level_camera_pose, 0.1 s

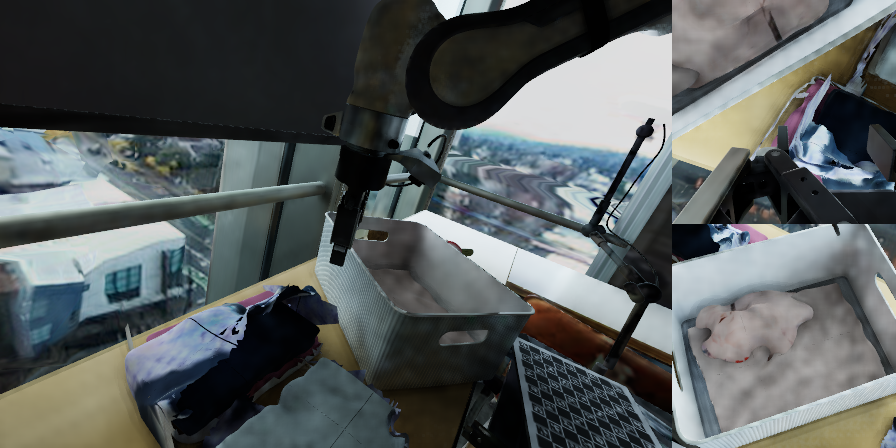R 65 218 468, 3 100 1, -20 2 -98, 60. Camera 408, 9 35 93, 97 -25 0
R516555367503600501480502402060

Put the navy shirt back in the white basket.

R503567359500600500519500402059
